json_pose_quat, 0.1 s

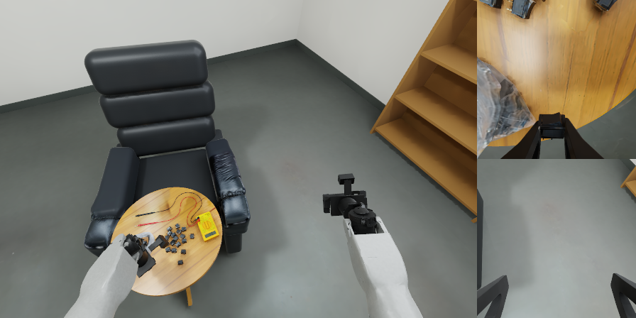R 589 -299 284, 78 -11 -62, 0 -99 17, 89. L 404 403 78, -1 0 -100, -71 -70 1, 20. Base. Camera 160 60 1022, 63 0 -78, 0 -100 0
{"right": {"position": [0.589, -0.299, 0.284], "rotation": [0.076, 0.899, 0.034, 0.430], "gripper": 0.089}, "left": {"position": [0.404, 0.403, 0.078], "rotation": [0.002, 0.923, -0.386, -0.003], "gripper": 0.020}, "base": [0.000, 0.000, 0.000]}

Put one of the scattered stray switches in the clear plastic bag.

{"left": {"position": [0.424, 0.413, 0.089], "rotation": [-0.002, 0.907, -0.421, -0.001], "gripper": 0.003}, "base": [0.000, 0.000, 0.001]}
